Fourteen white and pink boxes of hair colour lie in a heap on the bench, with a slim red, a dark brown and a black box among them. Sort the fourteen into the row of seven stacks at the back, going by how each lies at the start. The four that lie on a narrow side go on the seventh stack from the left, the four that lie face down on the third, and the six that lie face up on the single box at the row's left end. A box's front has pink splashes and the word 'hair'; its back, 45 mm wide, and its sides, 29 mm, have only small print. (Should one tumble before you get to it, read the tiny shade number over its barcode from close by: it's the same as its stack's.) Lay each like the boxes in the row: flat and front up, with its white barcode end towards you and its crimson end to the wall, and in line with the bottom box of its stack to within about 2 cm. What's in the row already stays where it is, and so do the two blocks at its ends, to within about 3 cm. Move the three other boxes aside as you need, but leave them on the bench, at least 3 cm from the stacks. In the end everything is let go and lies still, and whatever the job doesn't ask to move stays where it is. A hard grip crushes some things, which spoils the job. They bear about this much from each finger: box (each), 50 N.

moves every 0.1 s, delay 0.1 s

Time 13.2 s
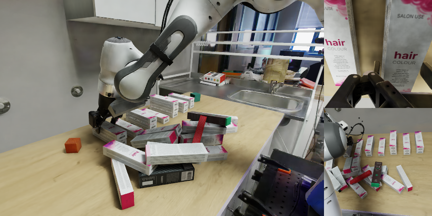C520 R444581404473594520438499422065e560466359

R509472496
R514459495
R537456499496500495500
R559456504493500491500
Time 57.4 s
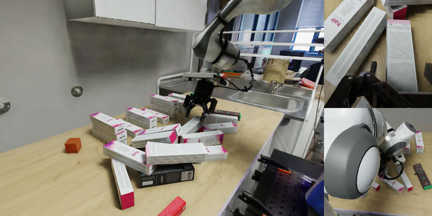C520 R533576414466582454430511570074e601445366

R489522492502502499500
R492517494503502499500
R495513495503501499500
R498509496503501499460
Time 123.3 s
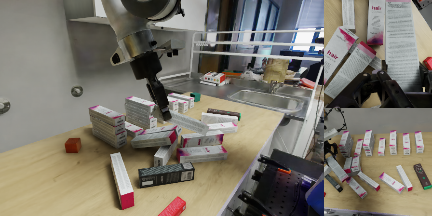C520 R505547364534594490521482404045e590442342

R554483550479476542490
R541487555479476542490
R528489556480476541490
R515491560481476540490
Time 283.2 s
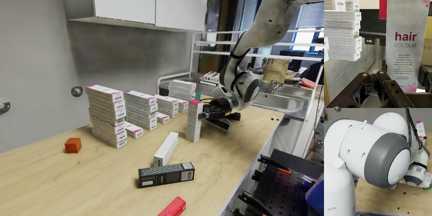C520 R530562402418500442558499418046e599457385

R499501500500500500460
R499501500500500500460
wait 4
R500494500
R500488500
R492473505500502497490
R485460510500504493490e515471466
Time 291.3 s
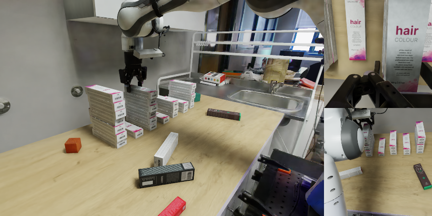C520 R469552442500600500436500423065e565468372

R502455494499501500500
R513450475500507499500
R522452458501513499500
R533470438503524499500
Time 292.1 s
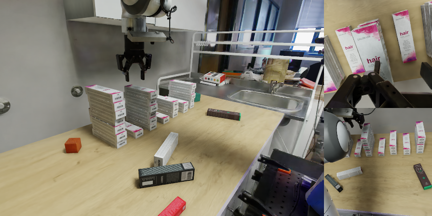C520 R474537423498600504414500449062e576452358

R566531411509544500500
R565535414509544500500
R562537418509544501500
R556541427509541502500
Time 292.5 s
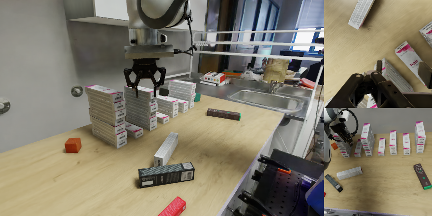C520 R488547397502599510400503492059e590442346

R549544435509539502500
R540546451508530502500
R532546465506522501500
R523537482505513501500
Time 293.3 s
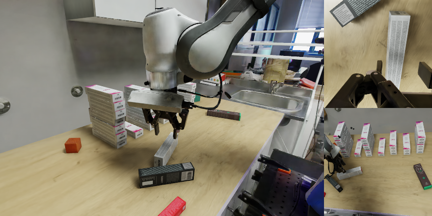C520 R504570374507599516407500537059e595440341

R502499502
R502499502
R502499502
R502499502
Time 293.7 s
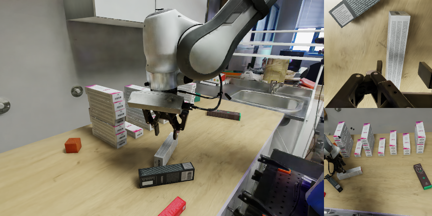C520 R504570374506598516407500537059e595440341

R502500500
hold
hold
R501499499
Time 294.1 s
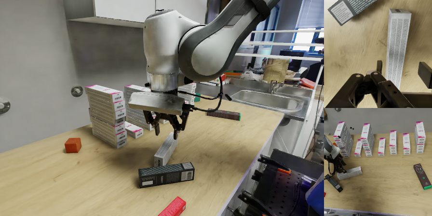C520 R504571375507598518407500537059e595440341

R500498499
R500498499
R501498499
hold
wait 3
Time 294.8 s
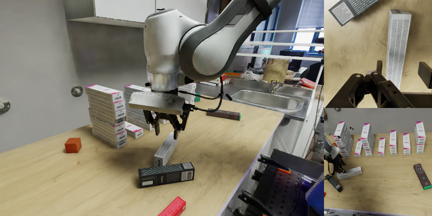C520 R505570374506598518407499537059e596439341

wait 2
R500507503
R500514504
R500522506
R499529508
R498533509
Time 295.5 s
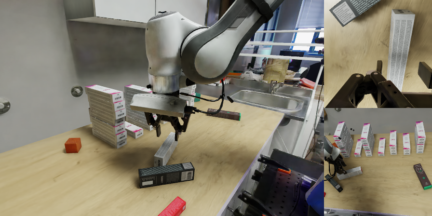C520 R506572374506598518407499537059e595440341

R498534510
R497531509
R497527509
R497521508
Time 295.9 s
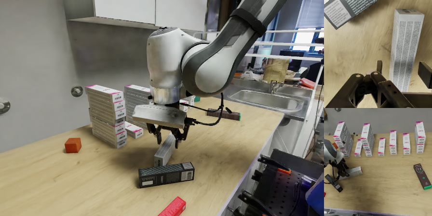C520 R506580376506598518407499537059e590441342

R497516507
R497511507501500500460
R496508506501500500460
R496506506500500500460
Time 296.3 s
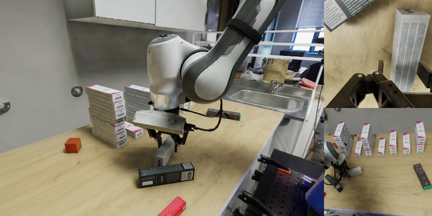C520 R506584376506598518407499537051e588443343

R496505505500500500460
R497505505500500500462
R497505505500500499470
R497505505500500499470
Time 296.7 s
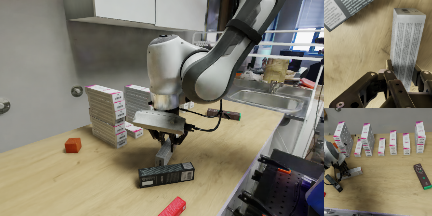C520 R506584376506598518407499537030e588443343

R497505505500500499470
R497505504
R497505504
R497505504
R497505504
R497499504
R497493504
R503479505495500501490
R508465505490499503490
R517459505479499507490
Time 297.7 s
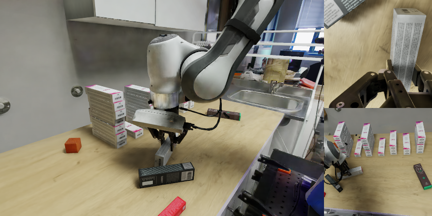C520 R506583378506598516407499537030e589442344

R526456504471499511490
R537459504463499515490
R544463502458498517490
R548467501454497520490
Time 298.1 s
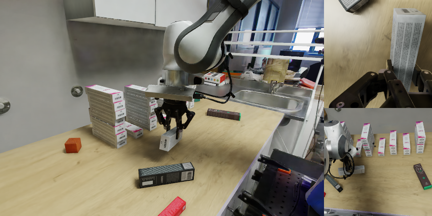C520 R512574382496599488408501539030e598439345

R546468500451498523490
R543470500449498525490
R538470503448499526490
R533473508448499525490
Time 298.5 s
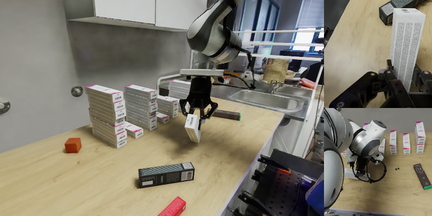C520 R530567383479579443408504538030e604439351

R529479513449500524490
R525489516457500521490
R522496518464499518490
R513504515476499513490
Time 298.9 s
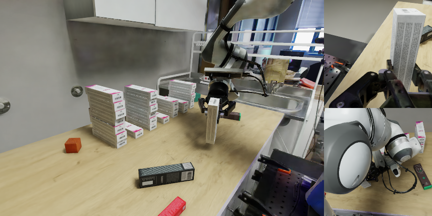C520 R545561385466539414408503538030e596447367

R504506513484499510490
R495501509492499507490
R489493507495499506490
R487488505497500505490
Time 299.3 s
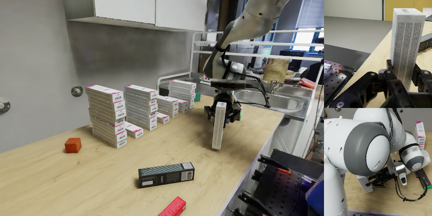C520 R551566387464522409407504537030e590456380

R487486505498500504490
R488486504499500504490
R488487503498501504490
R490490502499501503490
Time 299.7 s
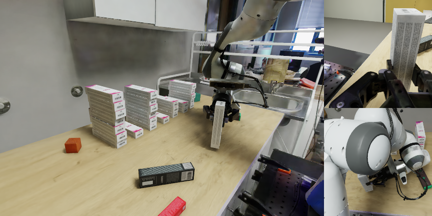C520 R550565388465521409407502537030e589457380

R494494501
R497497500
hold
hold
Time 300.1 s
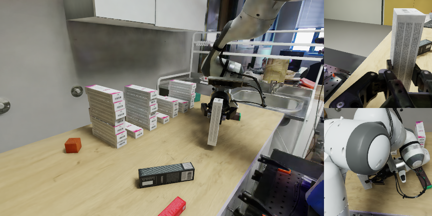C520 R547563389464519409407501537030e589457381

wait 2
R500504500
R499508501
R499512501
R498516501
R499519502
R499521502
R500519503
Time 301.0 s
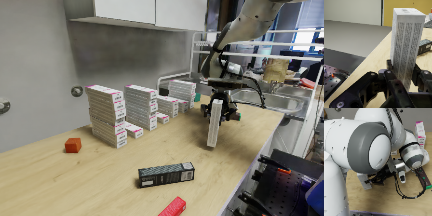C520 R547565388463518409407501537030e588458381

R500517503
R500514504
R499511504
R499510504502499500520
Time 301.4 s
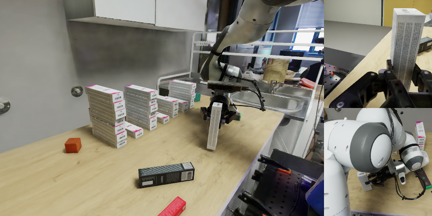C520 R547567388463518409407501537029e587460382

R499509504502499500520
R500509503502499500520
R501509503501499500513
R501507502
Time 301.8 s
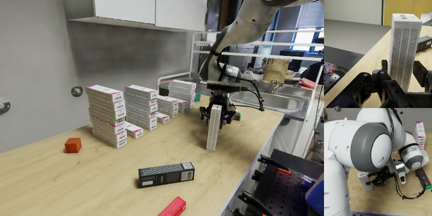C520 R547568389464519409407501537047e587460383

R502505501
R501503500
R501500500
hold
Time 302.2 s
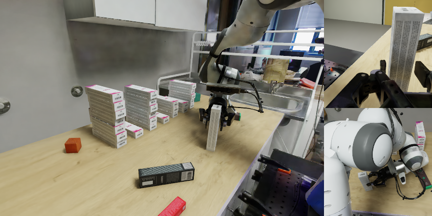C520 R547570389464519408407501536049e586462384

R501498500
R502498500
R502498500
R502492499502497500539
R501487498503494501539
R502479497508482503535
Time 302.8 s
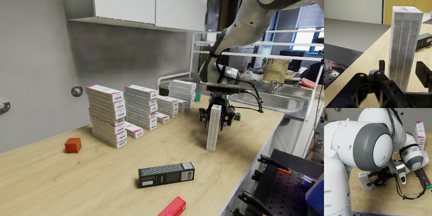C520 R547569389465519408407500536057e586461383

R503473495512471505527
R503469494516459506518
R501469493518452507509
R501474493520448507500
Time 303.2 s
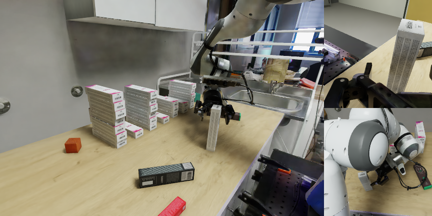C520 R548564389488529405401492510087e585459379

R502479494520448508500
R504487495520448508500
R505494498520448508500
R505500499520449508500
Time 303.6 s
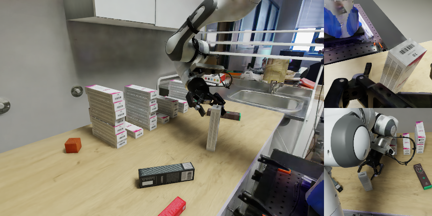C520 R547559388533549419411488456088e582454369

R505504499519449509500
R506508496516455508500
R509511494514460507500
R512513494510471505500
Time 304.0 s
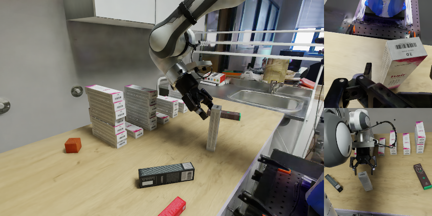C520 R545560389561565455444496418088e581450359

R513514495506480504500
R514510496502489502500
R513505497500494501500
R511502498500497501500
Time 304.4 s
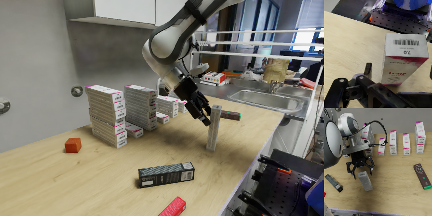C520 R545564388566570472461500408088e583447354

R509500498
R509499497
R509498497
R508498497
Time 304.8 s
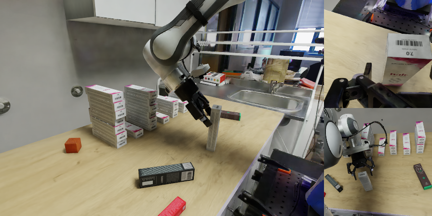C520 R546564389566570473462500408088e583447354

R506499498
R503499498
hold
hold
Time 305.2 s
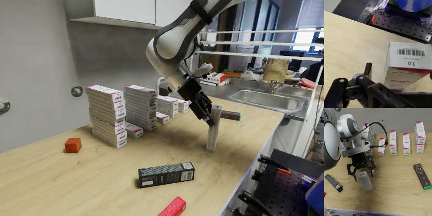C520 R548564388565571473463500407088e585445353

R498501501
R498501501
R499501501
R499501501
R499501501
R499501501
R499501501
R499501501
R499501501
R499501501
R499501501
R498501501
R498500501
R498500501
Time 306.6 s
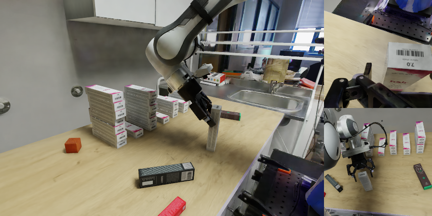C520 R548564388566571474463500407088e585445352

R498499501
hold
hold
hold
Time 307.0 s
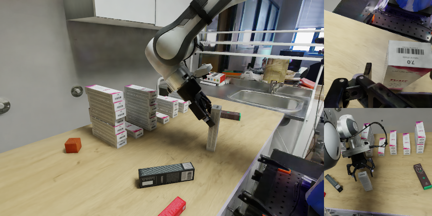C520 R548564388565571474463500407088e585446353

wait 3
R500500500500503500500
R499500500500505500500
R499500500500505500500
R498500499499505500500
R498499497499504500460
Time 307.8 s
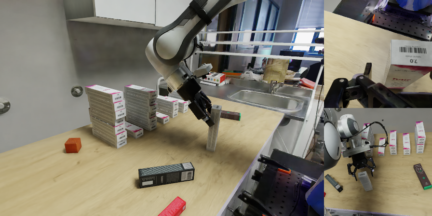C520 R548564389565571473461501408088e585446353

R498499496499503500460
R498499495498503500460
R498499495498503500460
R499499495498503500460
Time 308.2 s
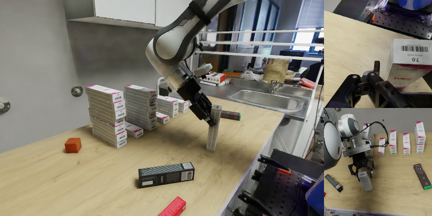C520 R548564389565571473461501408061e584446353

R499499497499502500460
R500500498500501500460
R500500499500500500460
R500500499500500500460
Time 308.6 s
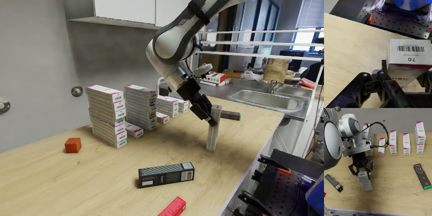C520 R547564388564571471459500409045e584446353

R500500499500500500460
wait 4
R500493499
R500487499
R499475510501500501490
R497464522502500503490
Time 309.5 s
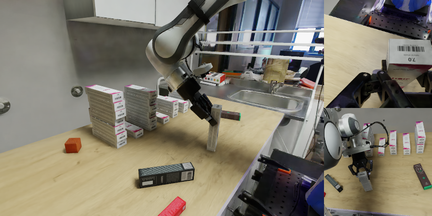C520 R548563388565570470458500409045e585446354

R496459547506501511490
R496457569511501518490
R497461588516502526490
R497466597521502532490
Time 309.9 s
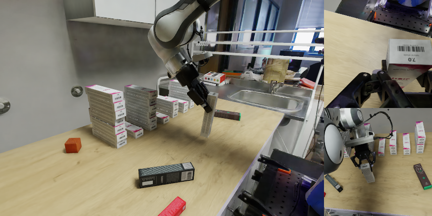C520 R544553400556578472455501411045e589444354

R497471599523502536490
R497474598525501537490
R498479593525501537490
R497482589525501537490
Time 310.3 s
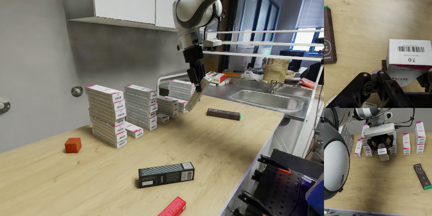C520 R541544432524597490448504415045e600440353

R495485586524501537490
R494486587524501537490
R494488583523501534490
R495489580523502532490
